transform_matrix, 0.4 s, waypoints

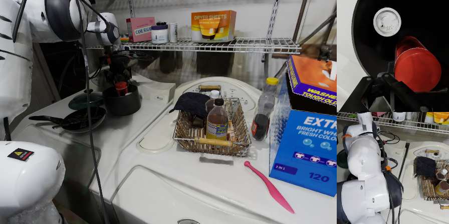R 632 308 112, -3 -5 -100, -61 79 -2, 63. Camera -18 -371 463, 74 45 -51, 49 -87 -6
matrix: -0.792 -0.611 -0.026 0.632 -0.609 0.792 -0.046 0.308 0.049 -0.021 -0.999 0.112; gripper: 0.063

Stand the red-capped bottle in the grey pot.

matrix: -0.794 -0.608 -0.015 0.634 -0.607 0.793 -0.040 0.305 0.036 -0.023 -0.999 0.110; gripper: 0.078
